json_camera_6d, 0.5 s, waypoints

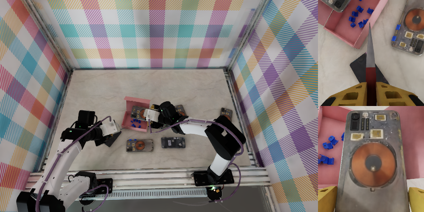R -46 55 988, -67 -10 74, 21 -98 5, 72. L -248 134 875, 35 10 93, 39 89 -24, 9. Camera 965, 2 -52 -86
{"right": {"position": [-0.046, 0.055, 0.988], "rotation": [-0.716, -0.188, -0.673, 0.207, -0.977, 0.053], "gripper": 0.072}, "left": {"position": [-0.248, 0.134, 0.875], "rotation": [0.854, -0.445, -0.269, 0.387, 0.889, -0.243], "gripper": 0.009}}

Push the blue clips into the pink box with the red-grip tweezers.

{"right": {"position": [-0.046, 0.055, 0.988], "rotation": [-0.718, -0.187, -0.671, 0.206, -0.977, 0.053], "gripper": 0.055}, "left": {"position": [-0.292, 0.149, 0.890], "rotation": [0.508, -0.787, -0.350, 0.768, 0.598, -0.228], "gripper": 0.000}}
